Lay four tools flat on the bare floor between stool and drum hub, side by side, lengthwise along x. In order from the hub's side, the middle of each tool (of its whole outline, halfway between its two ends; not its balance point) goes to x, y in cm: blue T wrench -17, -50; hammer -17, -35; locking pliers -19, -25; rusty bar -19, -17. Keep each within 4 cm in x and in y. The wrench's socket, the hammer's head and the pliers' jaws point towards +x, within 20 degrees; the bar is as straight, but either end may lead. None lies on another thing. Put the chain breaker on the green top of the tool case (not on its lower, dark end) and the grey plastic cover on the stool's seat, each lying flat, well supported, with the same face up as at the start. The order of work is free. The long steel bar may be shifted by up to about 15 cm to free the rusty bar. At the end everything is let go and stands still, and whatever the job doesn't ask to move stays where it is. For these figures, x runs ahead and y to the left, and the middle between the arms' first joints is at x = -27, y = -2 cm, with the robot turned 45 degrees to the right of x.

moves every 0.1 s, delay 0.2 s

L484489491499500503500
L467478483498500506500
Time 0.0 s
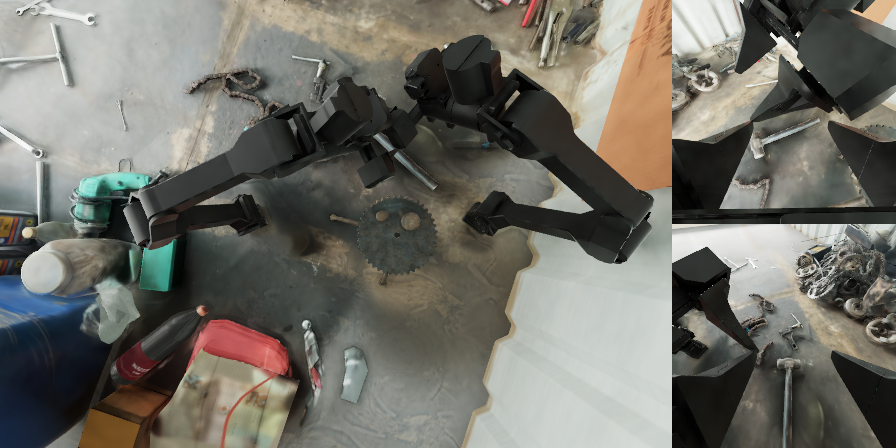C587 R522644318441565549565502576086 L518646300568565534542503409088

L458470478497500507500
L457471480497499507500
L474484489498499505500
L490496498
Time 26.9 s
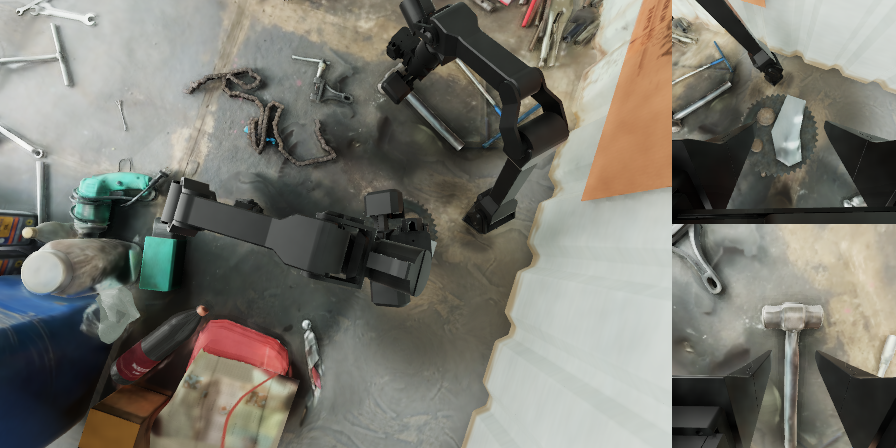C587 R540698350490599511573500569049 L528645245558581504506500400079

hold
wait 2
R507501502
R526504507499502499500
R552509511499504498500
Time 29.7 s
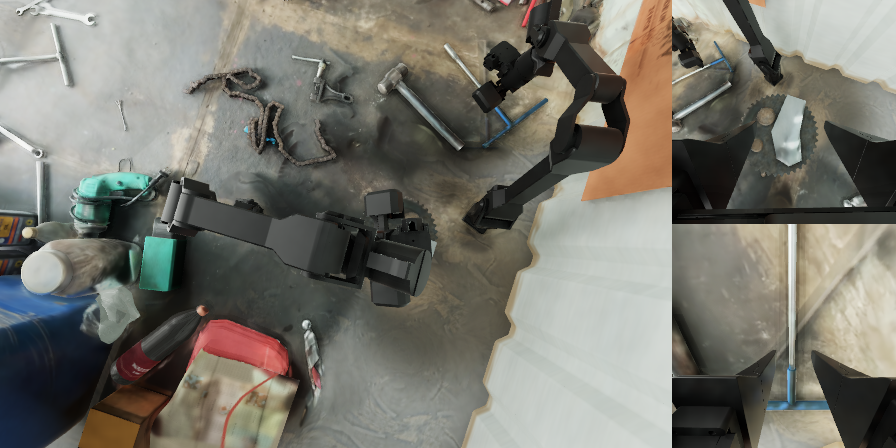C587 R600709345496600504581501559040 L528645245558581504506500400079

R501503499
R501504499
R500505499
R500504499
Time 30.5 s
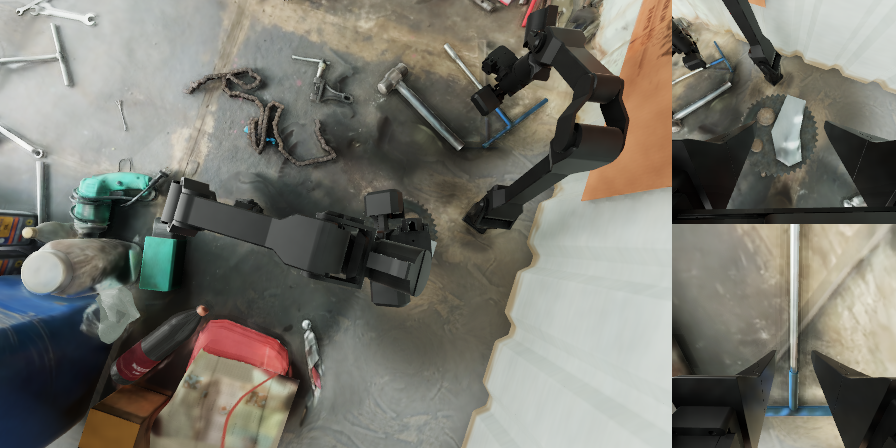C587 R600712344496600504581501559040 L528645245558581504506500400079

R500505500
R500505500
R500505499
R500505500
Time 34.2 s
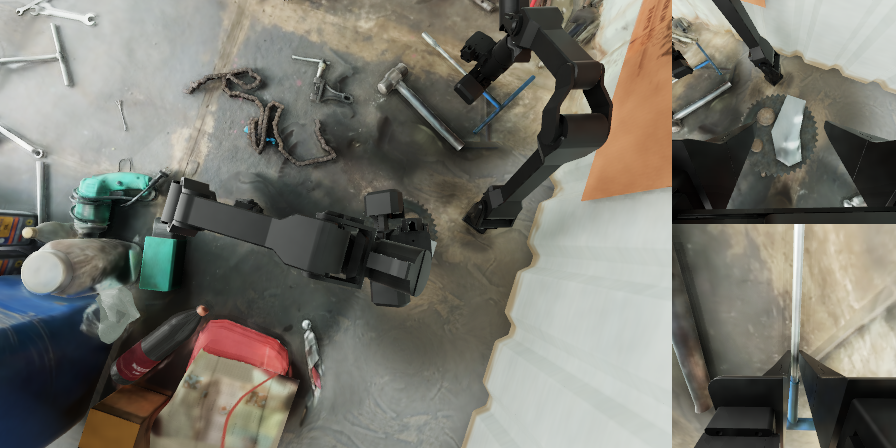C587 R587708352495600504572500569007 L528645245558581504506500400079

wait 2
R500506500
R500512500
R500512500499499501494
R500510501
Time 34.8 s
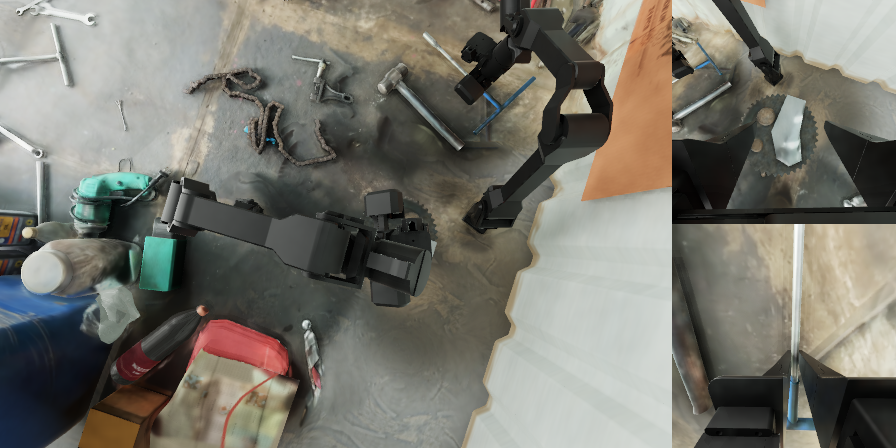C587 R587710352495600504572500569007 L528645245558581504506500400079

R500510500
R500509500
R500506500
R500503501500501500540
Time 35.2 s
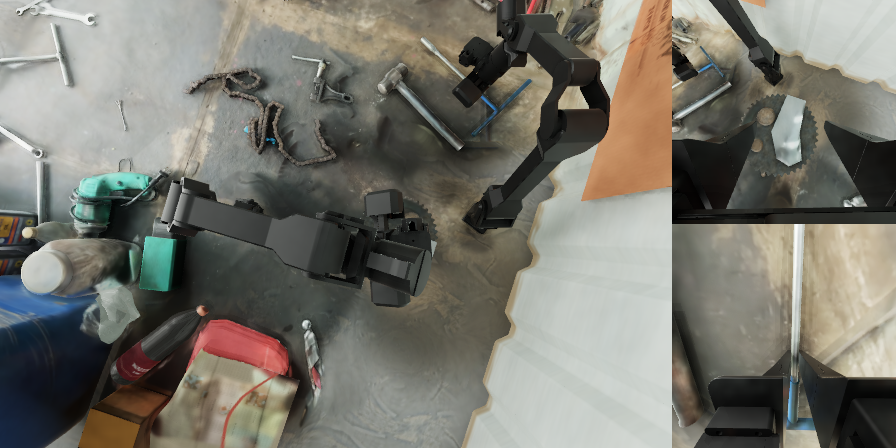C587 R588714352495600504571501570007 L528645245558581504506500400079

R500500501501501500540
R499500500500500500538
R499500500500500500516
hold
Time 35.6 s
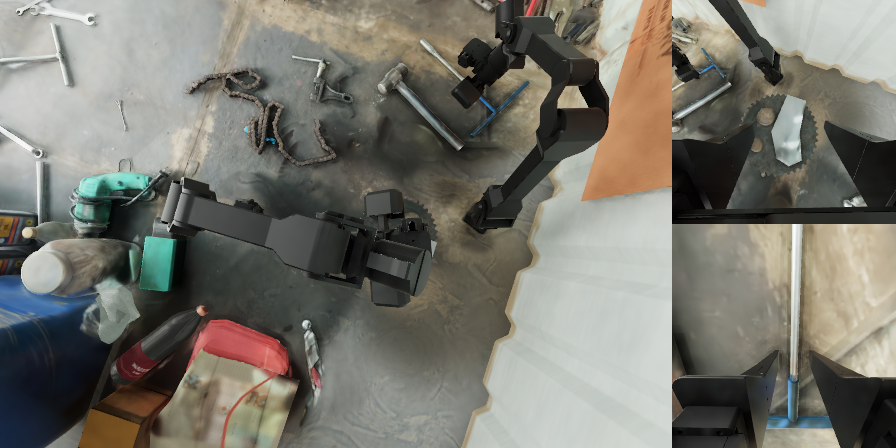C587 R587715352495600504572501569043 L528645245558581504506500400079

hold
hold
hold
hold
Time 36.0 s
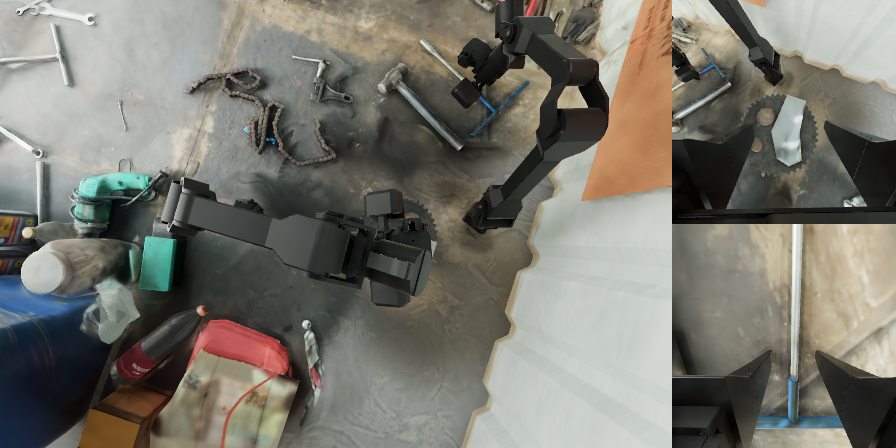C587 R587715352495600504572501569049 L528645245558581504506500400079

R501485499
R500470499
R500461500
R500462499
R500478501
R500492500
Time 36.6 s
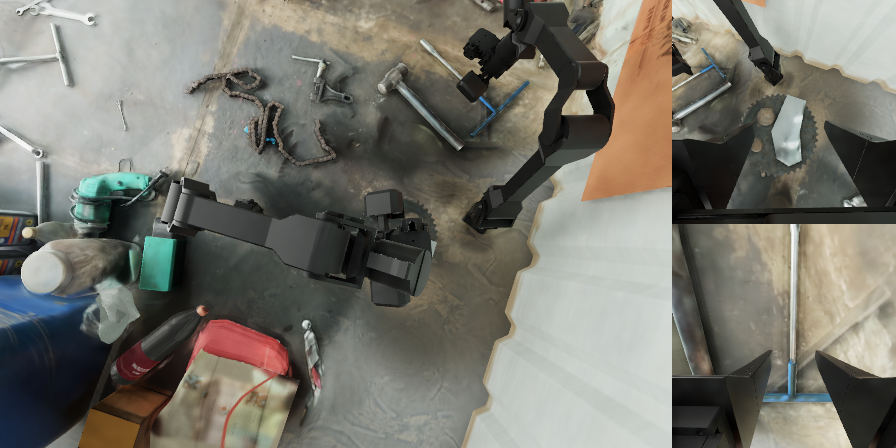C587 R587704352495600504572501569049 L528645245558581504506500400079

hold
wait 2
L502502503
L506506511500497500500
L511511524500493501500
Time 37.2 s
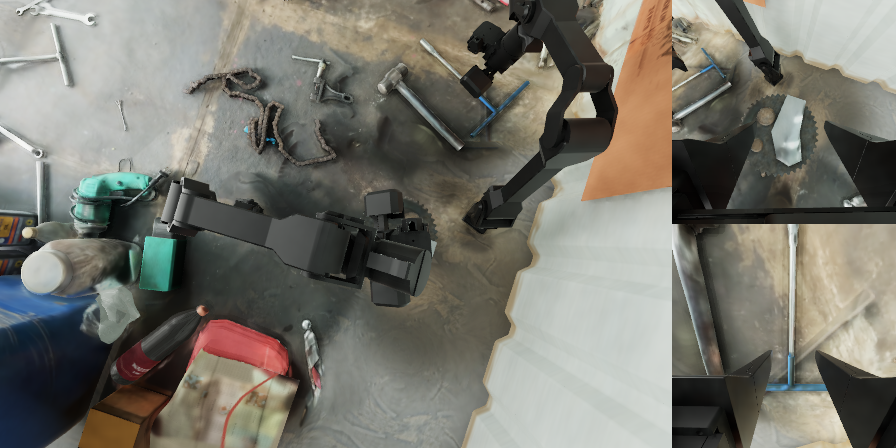C587 R587700352495600504572501569049 L528645245558581504506500400079

L515516537500489502500
L517522550500485502500
L517526562500482502500
L513531572500480502500
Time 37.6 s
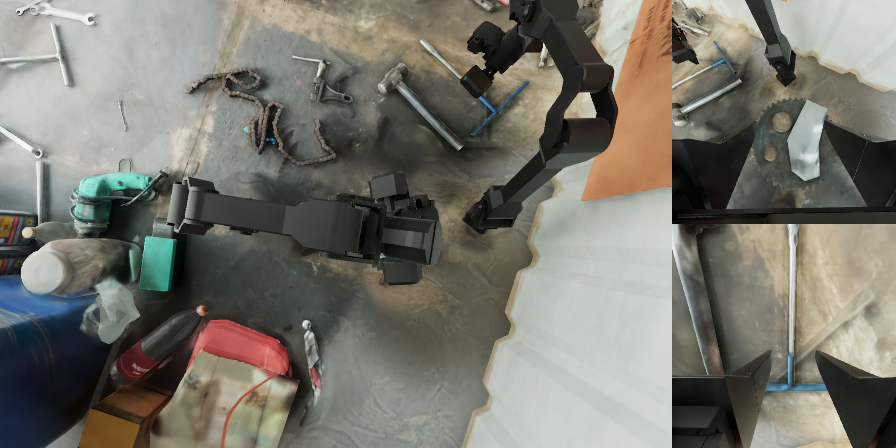C587 R587700352495600504572501569049 L532650257556582510518500402079

L506535582499479503500
L496538589499478503500
L485539593498476502500
L474541594498475502500
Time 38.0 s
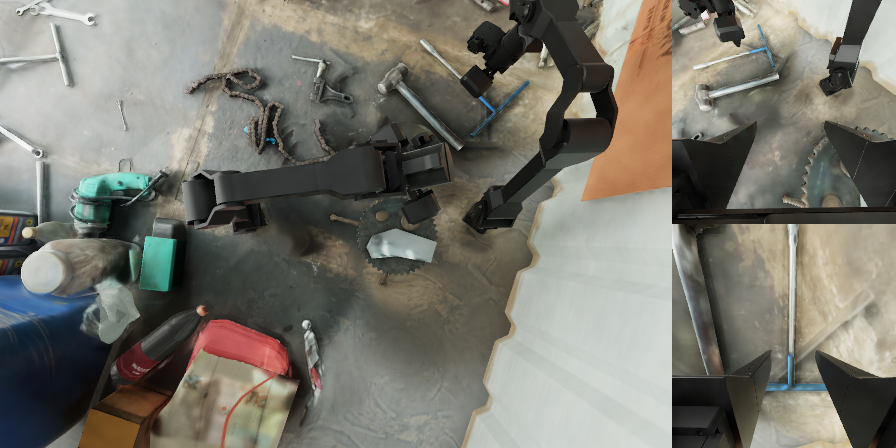C587 R587700352495600504572501569049 L536663288548584525545501411079

L463542592498475503500
L453541587498476502500
L445541579498477502500
L440538569498478501500
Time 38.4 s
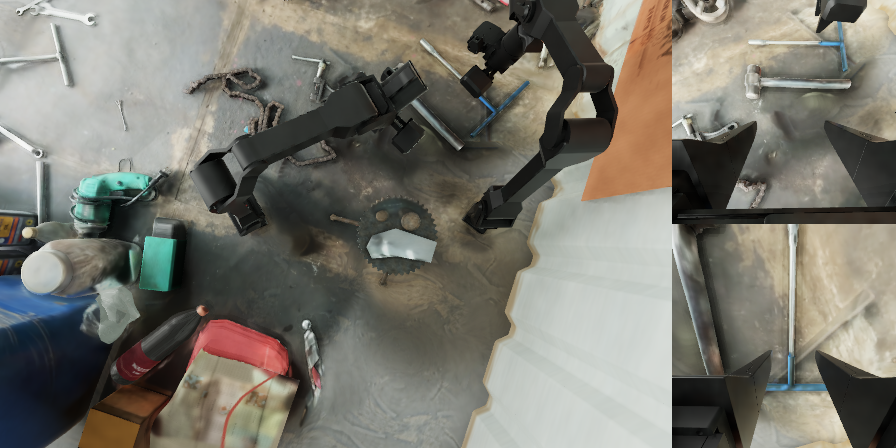C587 R587700352495600504572501569049 L524680325534587537573501432079

L438535559497479501500
L440532548497481501500
L445528536498484501500
L454522526499488500500
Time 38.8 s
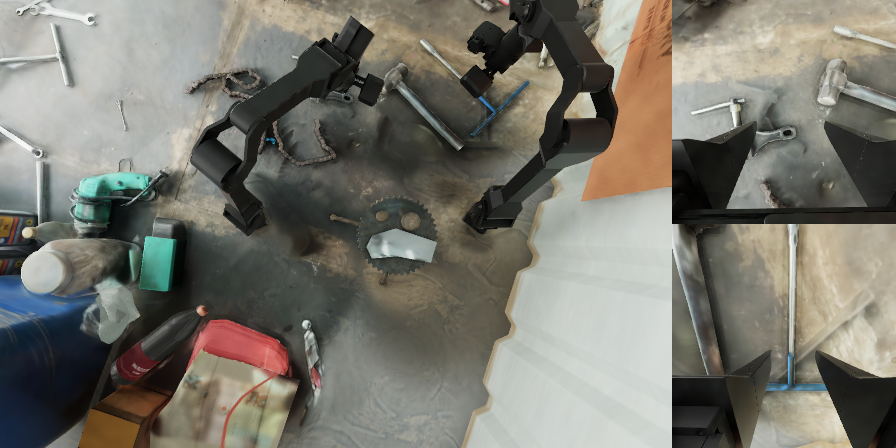C587 R587700352495600504572501569049 L499695352520588542590500457079

L466515518499491500500
L480509510499495500500
L492504503
L498502500
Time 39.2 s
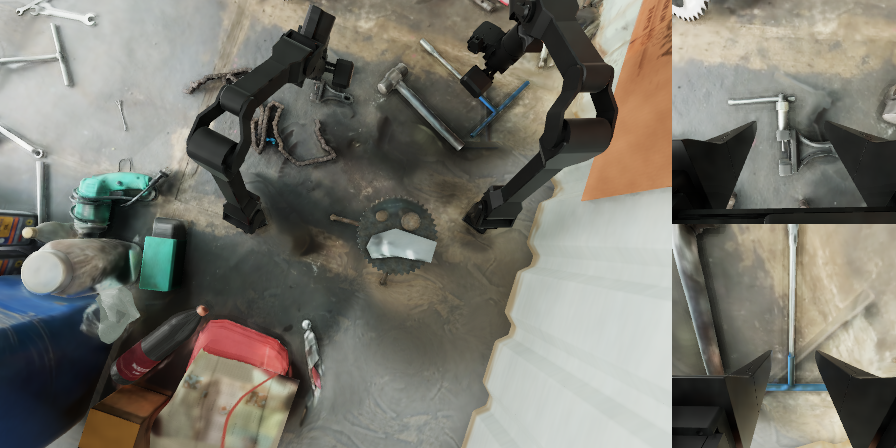C587 R587700352495600504572501569049 L482703361512589543596500473079

hold
hold
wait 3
L501506502500499500471
L503511504500498500471
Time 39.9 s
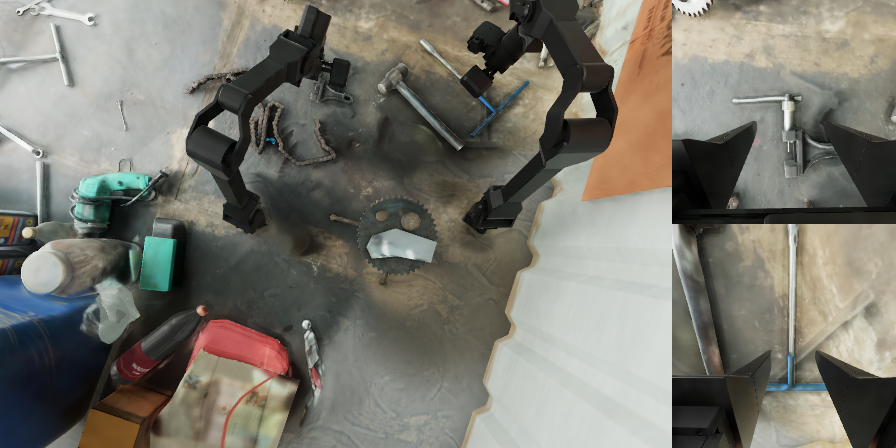C587 R587700352495600504572501569049 L481704361512590543596500473079

L502513504500498501484
L501514502500499501505
L499515501
L499516500
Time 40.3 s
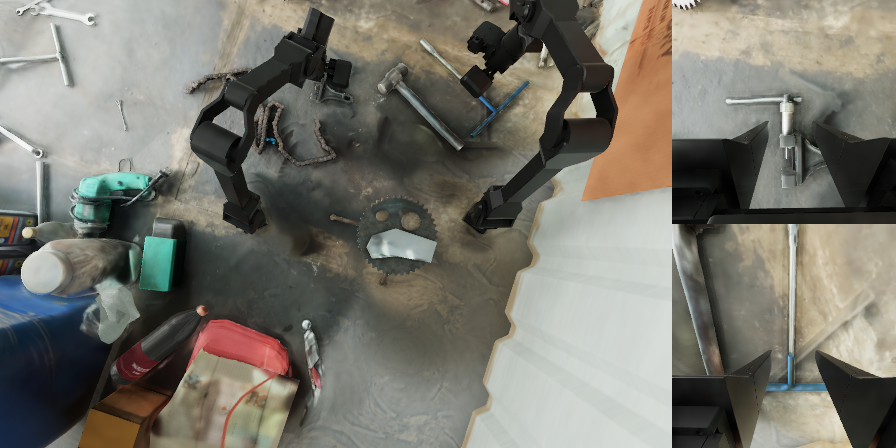C587 R587700352495600504572501569049 L482708363511590543597500475050

L499511500
L499507500
L499505500
L500504500500500500460
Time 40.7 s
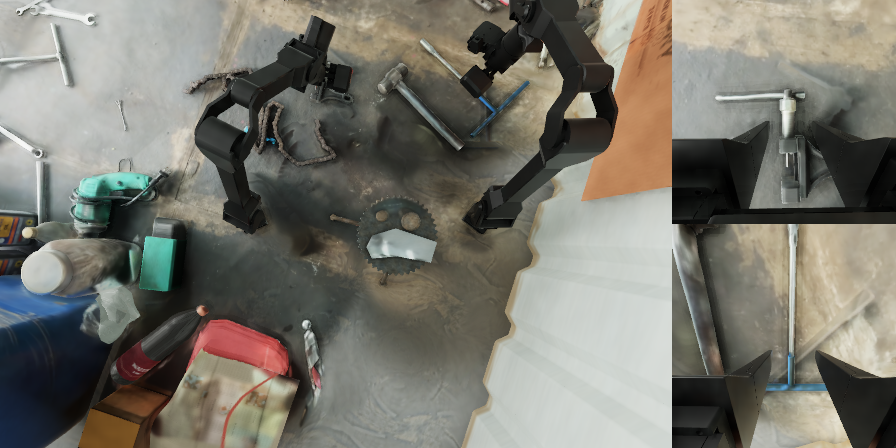C587 R587700352495600504572501569049 L482713363511590543597500475050

L499502500500500500460
L499500500500500500465
L499500500500500500485
L500501499500500500487
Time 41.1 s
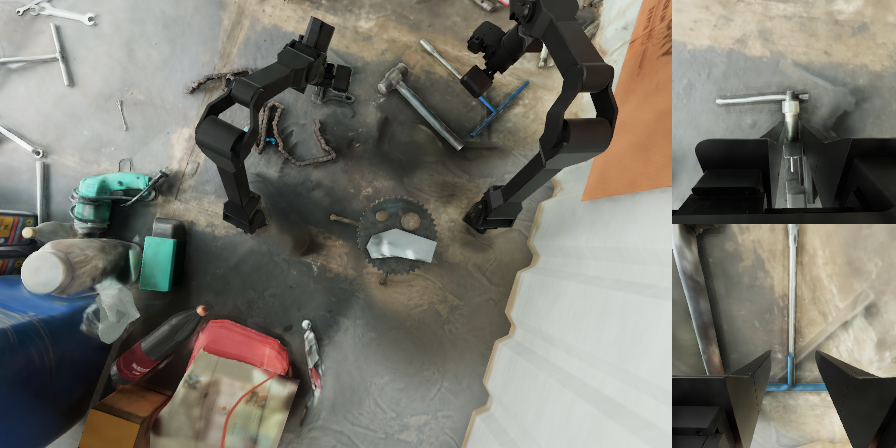C587 R587700352495600504572501569049 L482714363511589544597500475015

L500501499500500500487
L499501499499500500487
L500479498
L499456499
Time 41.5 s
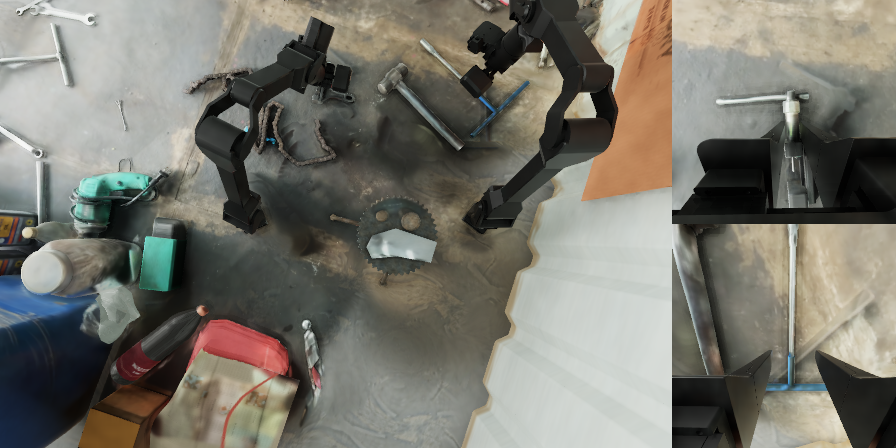C587 R587700352495600504572501569049 L482714363511589544597500475014

L498441495503501499490
L495441488504503499490
L493444483504505499490
L492444483504505499490
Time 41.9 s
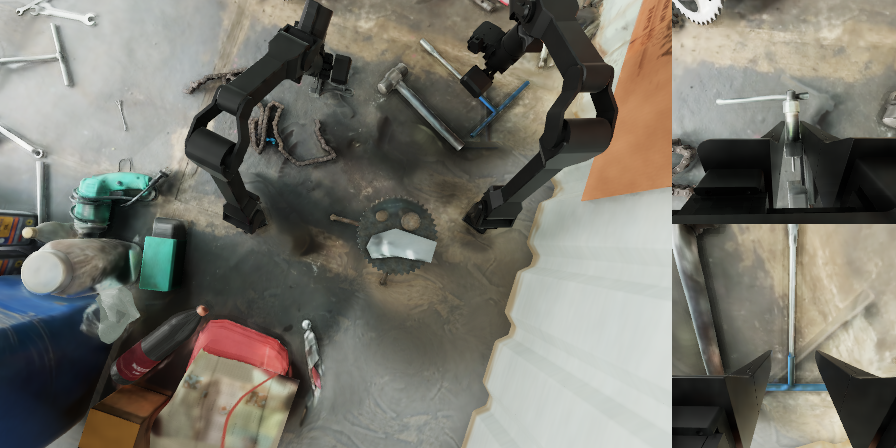C587 R587700352495600504572501569049 L481698361511589543597501474014

L493443482504504498490
L492443483504504498490
L492443483504504498490
L492443482504504499490
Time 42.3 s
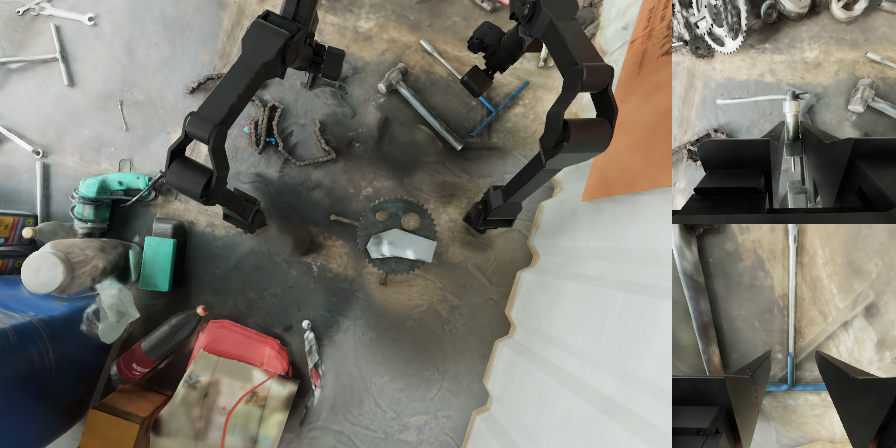C587 R587700352495600504572501569049 L478676354515587546595501468014

L493443482504504499490
L493444482504505498490
L492443482504505498490
L492443481504504498490
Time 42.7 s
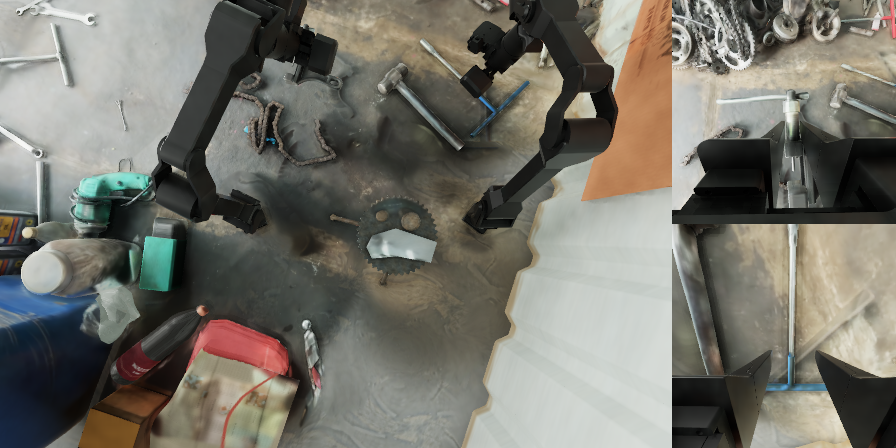C587 R587700352495600504572501569049 L475654347519585549593501462014

L495465489503502499490
L498487497
hold
hold
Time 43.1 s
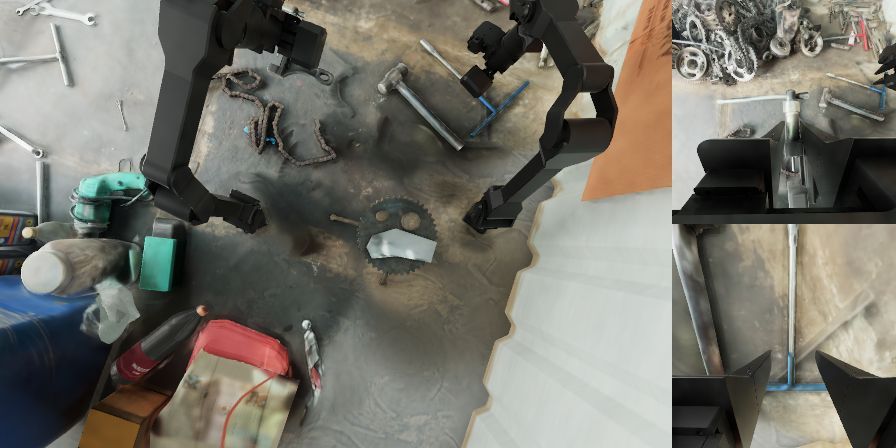C587 R587700352495600504572501569049 L473637342523583551591501458014

L500498500
L500498500
hold
hold
hold
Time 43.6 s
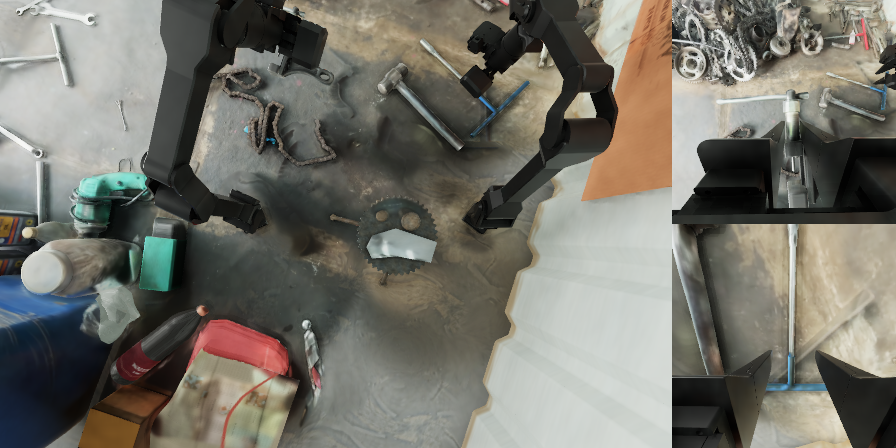C587 R587700352495600504572501569049 L473637342523583551591501458014

L501500500
L505500498500502500490
L509501495499504500490
L514502493499505500490
L519503490500507500490
L523505487500509500490
L526505483499510500490
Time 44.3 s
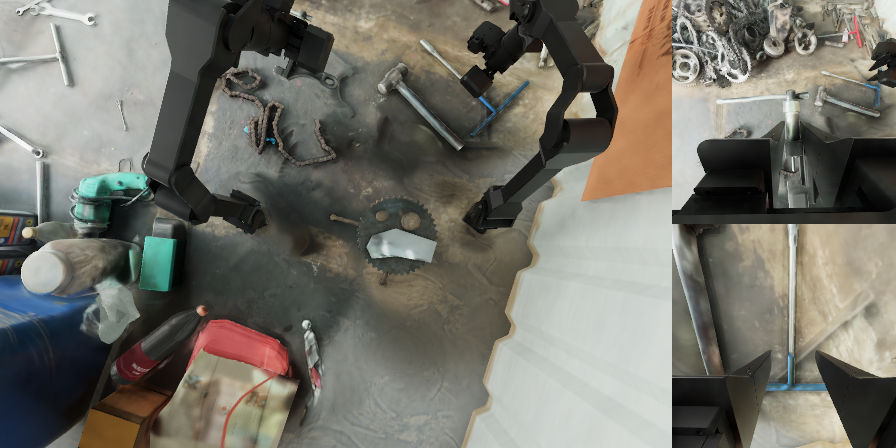C587 R587700352495600504572501569049 L477637340526583550588500453014

L529504479499511500490
L532505475500513500490
L534506471500515501490
L536507467499516501490
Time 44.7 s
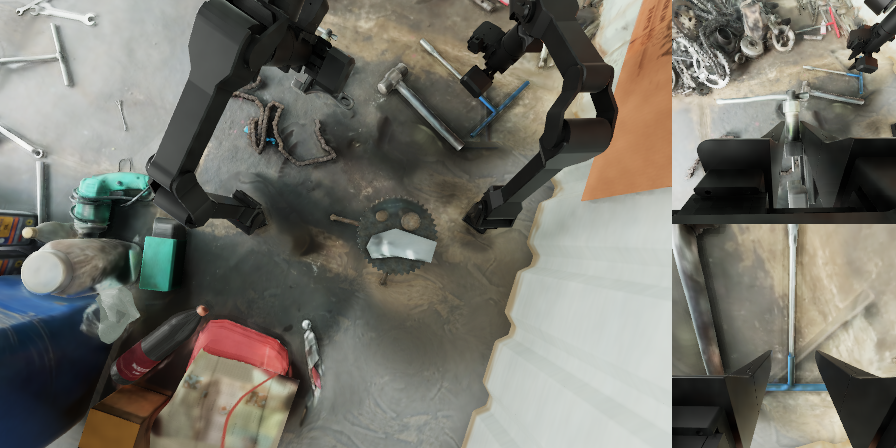C587 R587700352495600504572501569049 L486638334532583546582500442014

L535507462499517500490
L535508457499518500490
L534508452500519501490
L532509447500520501490
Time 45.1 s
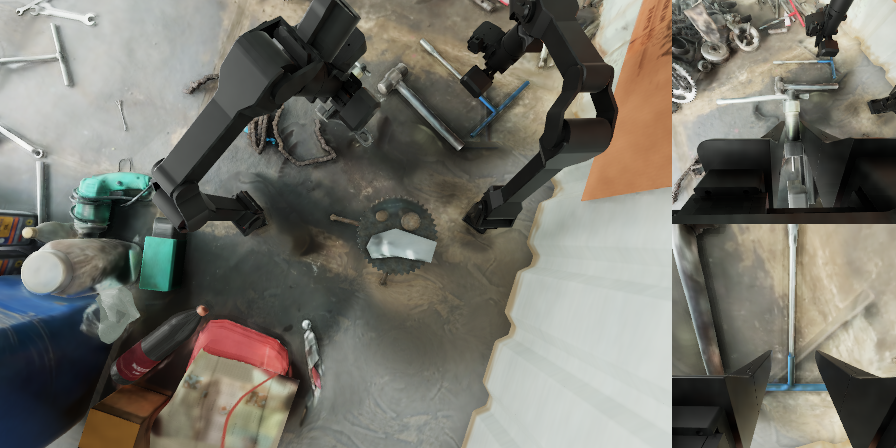C587 R587700352495600504572501569049 L502641318542584536565500424014

L529509443500522501490
L526509438499523501490
L522510433499523501490
L516511429500524501490
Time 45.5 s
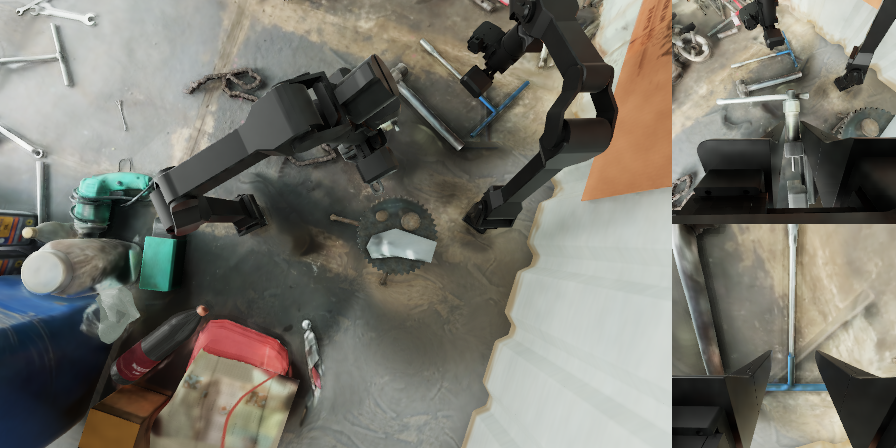C587 R587700352495600504572501569049 L515645296549584522540500408014

L510512427500525501490
L503511425500525501490
L496512424500526501490
L489512424500526501490
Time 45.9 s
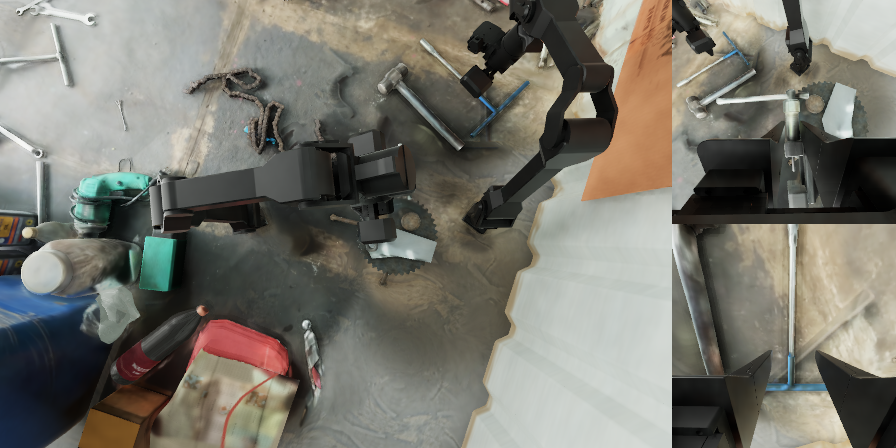C587 R587700352495600504572501569049 L521649271553585506511500401014

L482513424500527501490
L474513425500527501490
L467514428500527501490
L459514431500528501490
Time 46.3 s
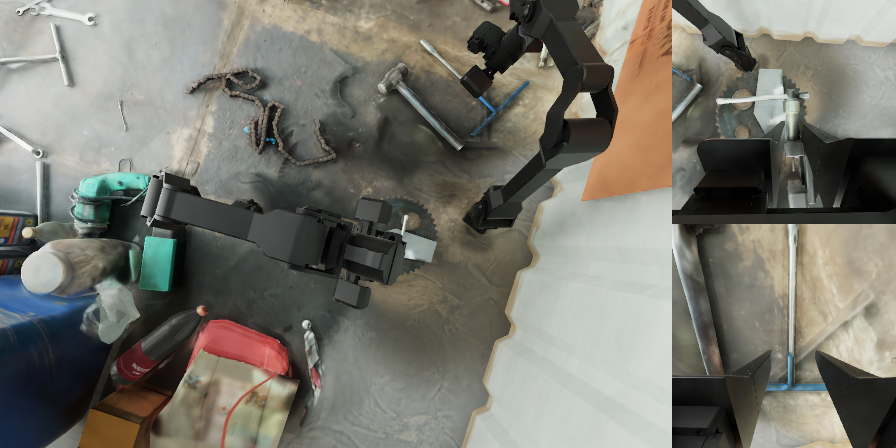C587 R587700352495600504572501569049 L515654236549586485470500405014

L453513436500528501490
L447514441501528501490
L441514447501528501490
L436514453501528501490
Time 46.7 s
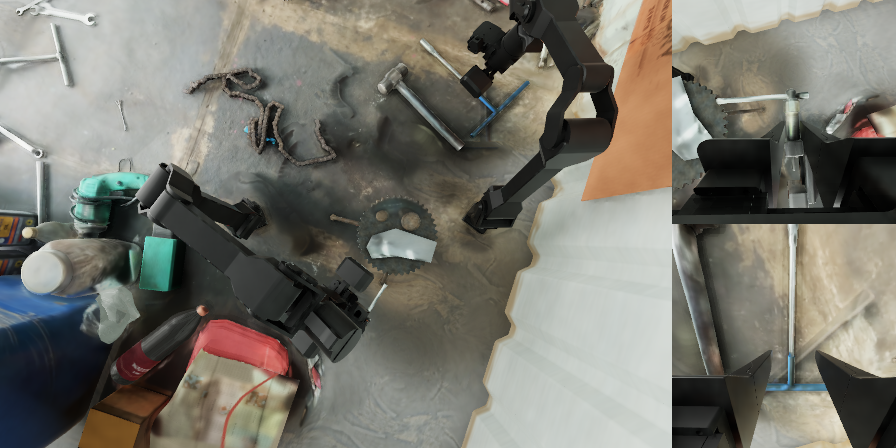C587 R587700352495600504572501569049 L498659209539586467435500424014

L433514461501528501490
L431514468501527501490
L429514476501527500490
L429514483501527500490
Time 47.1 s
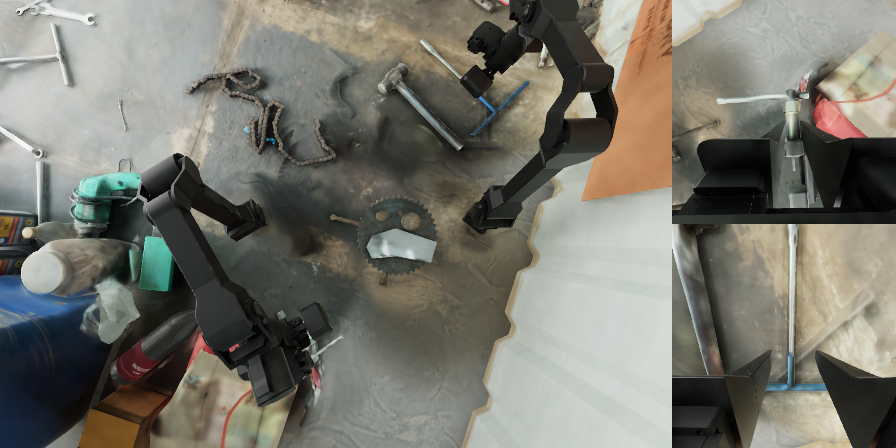C587 R587700352495600504572501569049 L472664191522587456411500455014

L429514491501527500490
L430513497501526501490
L431513504501526500490
L434513510501525500490
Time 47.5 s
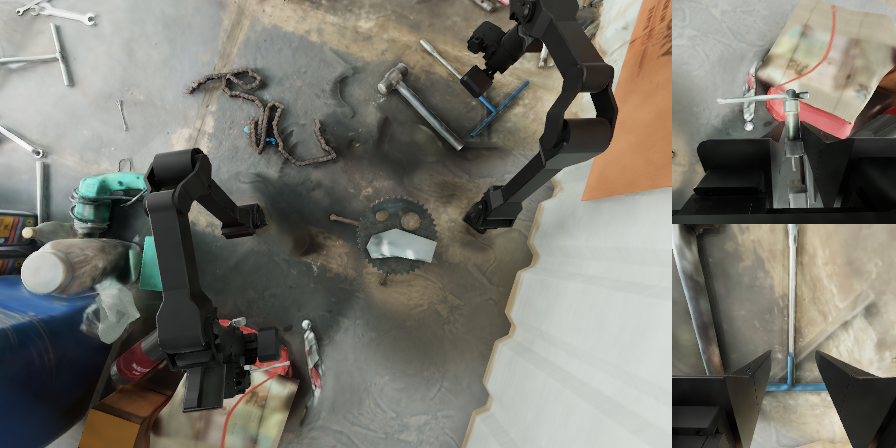C587 R587700352495600504572501569049 L447669185507587452401500486014

L438513515501524500490
L442512519501523500490
L446513524501523500490
L450512527501522500490
